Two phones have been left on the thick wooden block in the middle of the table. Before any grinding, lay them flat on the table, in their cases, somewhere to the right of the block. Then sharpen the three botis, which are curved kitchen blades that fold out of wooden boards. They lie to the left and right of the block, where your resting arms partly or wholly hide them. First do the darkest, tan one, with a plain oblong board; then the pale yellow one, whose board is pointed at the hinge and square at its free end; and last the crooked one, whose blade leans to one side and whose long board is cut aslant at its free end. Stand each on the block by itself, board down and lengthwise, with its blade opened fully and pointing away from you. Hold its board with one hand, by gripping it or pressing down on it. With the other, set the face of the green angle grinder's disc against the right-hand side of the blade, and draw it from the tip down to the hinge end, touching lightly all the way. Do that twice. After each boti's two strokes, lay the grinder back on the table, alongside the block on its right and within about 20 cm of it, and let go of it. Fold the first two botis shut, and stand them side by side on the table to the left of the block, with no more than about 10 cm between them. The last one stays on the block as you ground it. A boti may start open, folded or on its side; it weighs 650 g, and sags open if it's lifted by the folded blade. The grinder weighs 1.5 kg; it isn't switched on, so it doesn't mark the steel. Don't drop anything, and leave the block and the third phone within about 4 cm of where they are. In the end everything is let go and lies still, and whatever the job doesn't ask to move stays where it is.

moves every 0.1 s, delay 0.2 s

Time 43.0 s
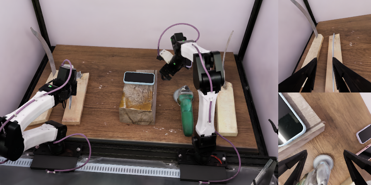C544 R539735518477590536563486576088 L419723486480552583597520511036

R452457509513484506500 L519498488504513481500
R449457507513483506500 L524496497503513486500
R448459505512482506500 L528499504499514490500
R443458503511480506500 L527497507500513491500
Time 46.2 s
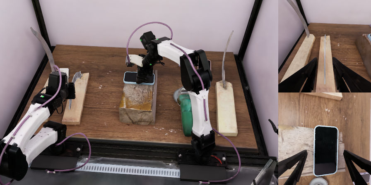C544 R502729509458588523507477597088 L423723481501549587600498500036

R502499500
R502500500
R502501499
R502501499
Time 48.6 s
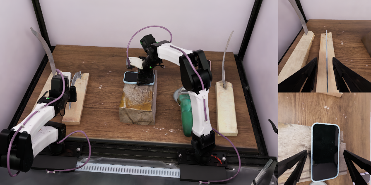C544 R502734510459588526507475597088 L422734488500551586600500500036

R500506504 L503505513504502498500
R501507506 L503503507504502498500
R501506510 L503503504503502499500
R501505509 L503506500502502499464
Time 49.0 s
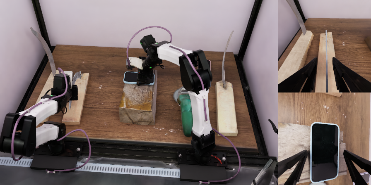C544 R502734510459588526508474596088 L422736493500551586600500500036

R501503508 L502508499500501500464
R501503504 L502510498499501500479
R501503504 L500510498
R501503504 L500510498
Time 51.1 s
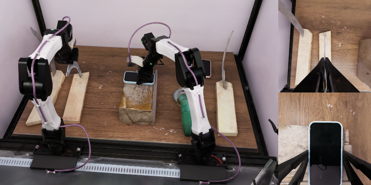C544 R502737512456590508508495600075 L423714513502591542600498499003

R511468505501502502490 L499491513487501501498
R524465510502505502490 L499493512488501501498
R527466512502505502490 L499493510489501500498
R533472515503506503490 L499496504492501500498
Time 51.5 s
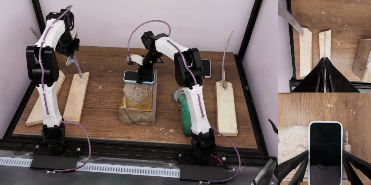C544 R503735512458590506510498600075 L423711520502596526600498500003

R534479514502505502490 L499499499496501500498
R536484514502505502490 L499500496
R527484510502503502490 L499500496
R527483512503503503490 L499501496498501500534
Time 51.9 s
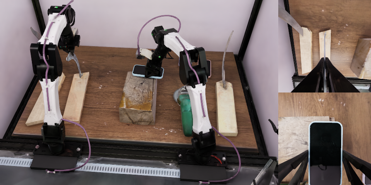C544 R515732518459591510519498598075 L423710523502598520600498500003

R527482514503503503490 L499501496498501500534
R531482517504504503490 L499500496498500500527
R525482514504503503490 L500500496
R526482513503504503490 L501500496
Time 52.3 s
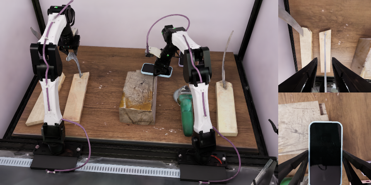C544 R526733523461591511525499597075 L423710523502598520600498499035

R526482513503503504490 L501500497
R530481516503504504490 L501500498
R525482512503503504490 L501500498
R526482512503504503490 L501501498
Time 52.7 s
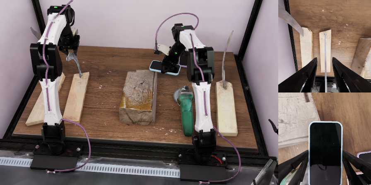C544 R536733528462591514532499595075 L423709523502598520600498499035

R525482511503504503490 L501501499
R528482515503504503490
R521482511503503504490
R524489511502504503490 L501499499502500500500
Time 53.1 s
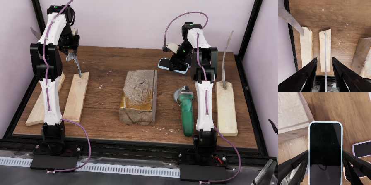C544 R547734533463591517538499592075 L423709522502598519600498499035

R523495509502505503490 L501497498504500500500
R516494508503503503490 L501497497505500500500
R513504508503504503490 L501491493511500500500
R510511510505506503490 L501481491519500500500
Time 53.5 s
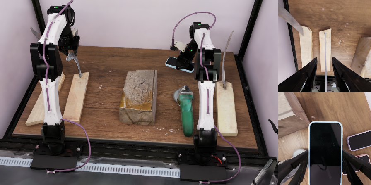C544 R557737537465592518545500589075 L423710522502598518600499499035

R504508509505504503490 L500479493519500500500
R500517506504505503490 L500473497523499500500
R498515508506506503490 L500475501525499500500
R497513508506506502490 L500486500520499501500
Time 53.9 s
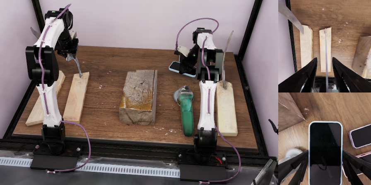C544 R561745538465592518549502587075 L422708517502596527600498499035

R496511507506506502490 L501484499523500501500
R497504512509505502490 L502480502528500501500
R497504512509504501490 L501483500531499501500
R497503509507503501490 L501481501533499501500
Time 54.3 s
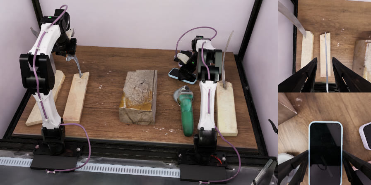C544 R562757538465592518553504585075 L422705514503591542600497499035

R497500507505502501490 L501480505535499501500
R498503503503502500490 L500483508535499501500
R498502500 L500486509535498500500
R498501498 L500486510536498500500
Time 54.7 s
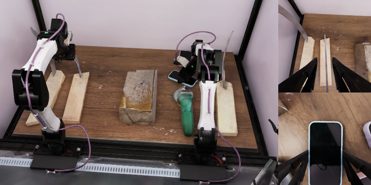C544 R562761539466591521554501584075 L423703509503578563600498498035

R497501498501501500514 L501484510537498500500
R498501498500501500514 L501482509537498500500
R498501498500501499514 L500479508538498500500
R497499498 L499478507538498500500
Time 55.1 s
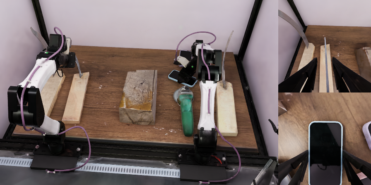C544 R562762539465591522554501584081 L423706508503560580600499497035

R497499497 L499477505538498500500
R497499496 L500475503539498500500
R498494496499502500500 L500474502539499500500
R499489497499504500500 L500473499539499500500
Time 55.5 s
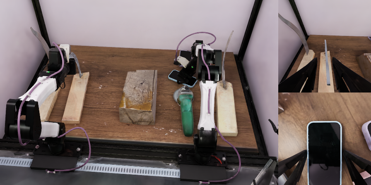C544 R562762540466591523555500583087 L423708507503537593600498498035

R499475497500509500500 L499471497540498500500
R500461497500513500500 L499469494541498500500
R500447497500516500500 L499466495534498500500
R500434502503518501500 L499467495525498500500
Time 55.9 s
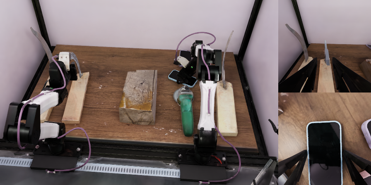C544 R562762539467591523559501581087 L423709507503511599600499497035

R500441503504514501500 L499463493520498500500
R500448491505516501500 L499467491517499500500
R499455478505518501500 L498479492512499500500
R499465478504515501500 L498487494508499500500
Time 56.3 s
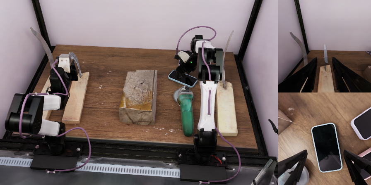C544 R562752537471592526571502571087 L423706508503495600600499497035

R499468477506515500500 L498492495506499500500
R499472480509516500500 L499493496504499500500
R499481468507518500500 L499495497
R499479465508519500500 L500498499
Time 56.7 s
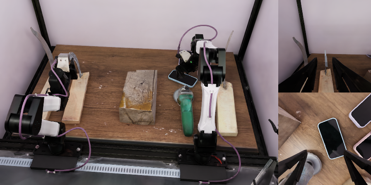C544 R562746527475592529581503559087 L423702506502488599600500498035

R500475471510519500500
R501475472510519500500 L501504501
R501478471509520500500 L501505501
R501481469508520501500 L501504501
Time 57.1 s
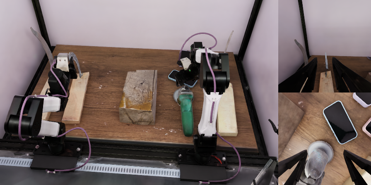C544 R561745511482593533589502545087 L422700506501485599600500499035

R501483468508520501500 L500503501
R501483467508520501500 L500503501
R501483467507521500500 L500503501
R501485469507520500500 L500502501
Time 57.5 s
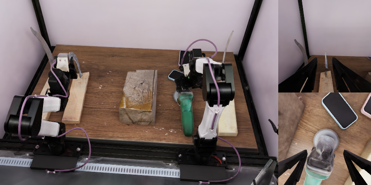C544 R561743498488592538596501528087 L423700506502485599600500498035

R502486480506516500500
R504490482504514500500
R504492484502513500500
R504494482502511500500
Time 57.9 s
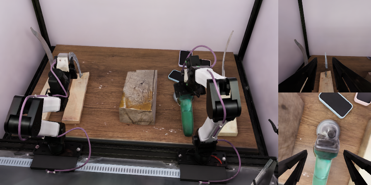C544 R559740487494590544599500513087 L423700506502485599600500498035

R502493483501510500500
R503493487502508500500
R503493490501507499500
R503495491501506499500
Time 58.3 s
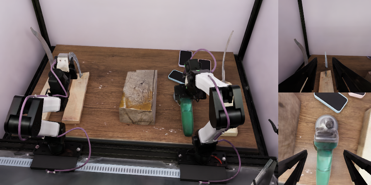C544 R559740481498589545600501503087 L423701506502486599600500498035

R502494491501505499500
R502494492501505499500
R502494492502505499500
R503495495501504499500
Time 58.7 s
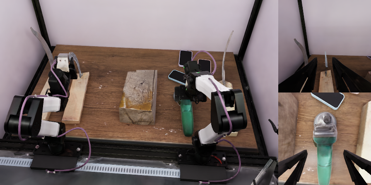C544 R560740478500589545600501498087 L423701506502486599600500498035

R503495497501503499500
R503495500
R503495502
R502494502
